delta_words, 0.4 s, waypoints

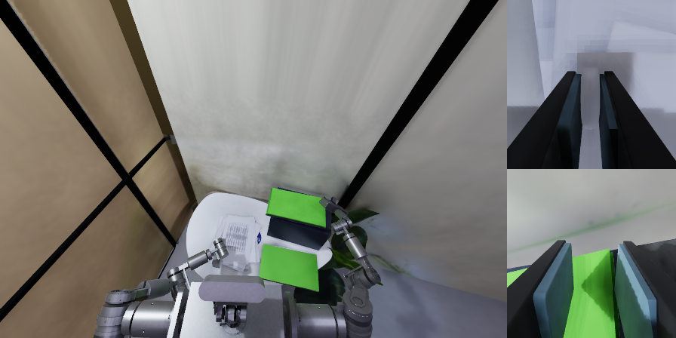R 516 1075 711, -5 53 85, 88 43 -21, 23. L -184 1332 415, -7 100 1, 15 0 99, 8. Camera 1362, 2 74 67, 100 -3 0

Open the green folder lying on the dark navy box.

R left 2 up 2 tipaway 1 tipleft 4 open 1 L right 0 tipaway 0 close 8
